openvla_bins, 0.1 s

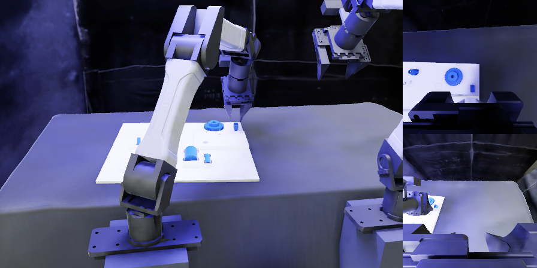R 346 -152 982, -10 40 91, 99 -5 13, 74. L 101 -46 1113, -3 60 80, 100 -2 5, 28. Camera 441, 0 -93 -38

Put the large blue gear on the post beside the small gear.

128 128 128 128 128 128 255 128 128 128 128 128 128 94
